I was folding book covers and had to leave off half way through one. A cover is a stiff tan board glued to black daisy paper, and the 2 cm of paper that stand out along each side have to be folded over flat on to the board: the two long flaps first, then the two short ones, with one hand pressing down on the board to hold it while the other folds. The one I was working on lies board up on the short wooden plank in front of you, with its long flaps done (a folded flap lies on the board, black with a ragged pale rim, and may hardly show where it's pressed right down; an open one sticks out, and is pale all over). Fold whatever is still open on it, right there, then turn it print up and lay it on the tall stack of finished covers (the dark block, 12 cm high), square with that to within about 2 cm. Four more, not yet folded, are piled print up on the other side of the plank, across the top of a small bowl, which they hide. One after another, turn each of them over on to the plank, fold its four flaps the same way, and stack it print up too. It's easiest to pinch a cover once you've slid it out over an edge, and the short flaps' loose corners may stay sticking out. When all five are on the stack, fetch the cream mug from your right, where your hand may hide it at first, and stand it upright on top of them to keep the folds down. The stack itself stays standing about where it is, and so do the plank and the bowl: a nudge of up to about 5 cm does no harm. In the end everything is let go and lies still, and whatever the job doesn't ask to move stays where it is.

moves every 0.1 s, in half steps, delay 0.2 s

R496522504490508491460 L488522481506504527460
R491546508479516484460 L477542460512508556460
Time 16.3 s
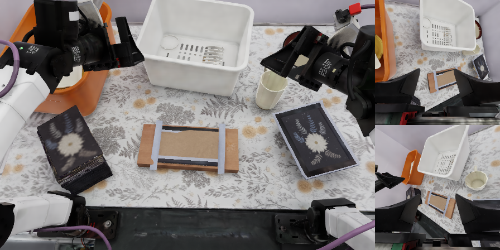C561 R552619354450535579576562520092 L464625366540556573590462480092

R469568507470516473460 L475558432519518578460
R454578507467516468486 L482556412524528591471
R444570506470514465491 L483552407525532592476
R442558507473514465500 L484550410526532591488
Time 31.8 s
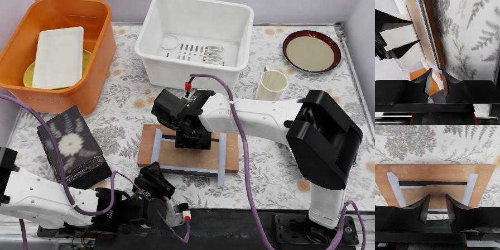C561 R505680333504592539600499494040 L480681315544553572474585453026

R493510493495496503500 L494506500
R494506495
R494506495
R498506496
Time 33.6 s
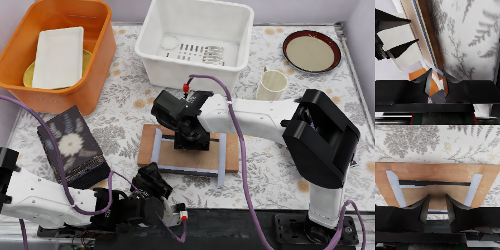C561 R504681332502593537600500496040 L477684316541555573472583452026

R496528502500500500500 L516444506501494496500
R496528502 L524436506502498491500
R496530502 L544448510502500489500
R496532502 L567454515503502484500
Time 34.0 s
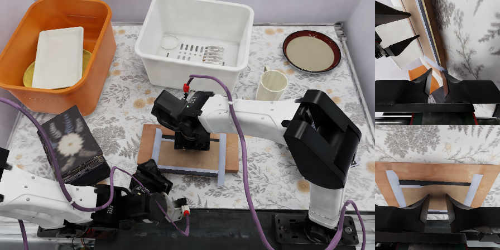C561 R504681332501593537600500496040 L477680317538557573472582451026

R497532503 L579466520503502484500
R499534501 L583474521502502483500
R499528501 L573488517502502486500
R499524501 L564494512501502484500
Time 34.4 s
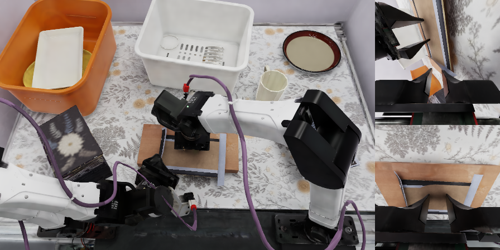C561 R504681332501593537600500496040 L483677320538555574474583451026

R501520499 L533510505500502494500
R505516497497502495500 L504526501499502504500
R507486498498500496500 L493506496495500509500
R508458500500498494500 L487488491491500513500
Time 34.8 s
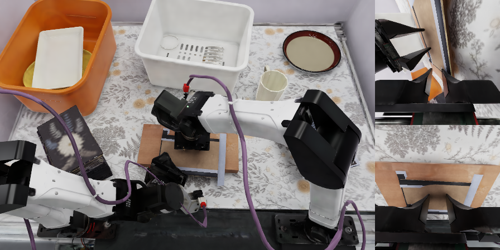C561 R504681332501593537600500496040 L487679321538554575475584452026

R525442493507482490500 L475476480475492501500
R540424488513468482500 L469466472461482487500
R561412485527452481500 L464462465446470465500
R580398483540440482500 L457468459432460456500
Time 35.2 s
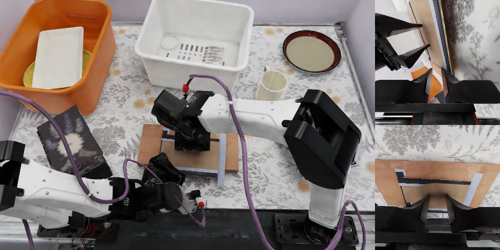C561 R505681331502594535600498501040 L484676320536559572476581447025

R596398473551432479500 L457478459424456450500
R595402475560430478500 L464480460419454449500
R588414474567426476500 L478480470421452448500
R585424471572424470500 L492476479423450448500
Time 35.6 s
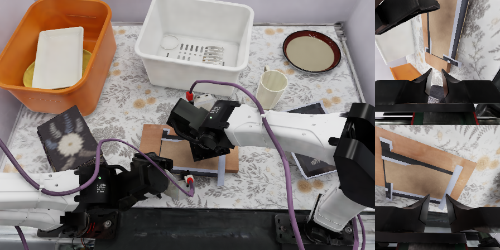C561 R519672322496589545595488530040 L478669317539568562510564424025

R566436471576416460500 L512478492428450460500
R547442472580410453500 L531480501432452471500
R514458478579406442500 L557490508438466488500
R491472484577408432500 L573496511442476499500
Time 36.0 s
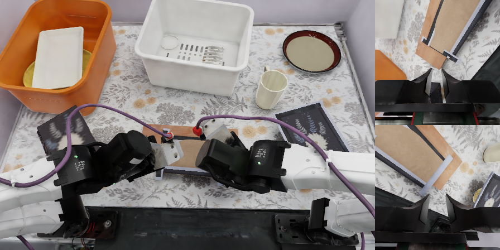C561 R531668311483577562569464563040 L475666319538577551544533416025

R465478488577414432500 L589500515446486503500
R450482490577420435500 L597498517451490501500
R445494483572428446500 L604502528459490495500
R441504476569434459500 L605508535464490492500
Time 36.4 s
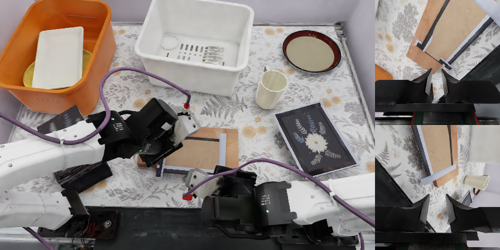C561 R528672304473566570513431571040 L486669324529590532552513416025

R453522496547456480500 L575532527477492493500
R461536516527476497500 L545550516490496493500
R469510547516494509500 L517546499496498496500
R468484566515500513500 L508536494
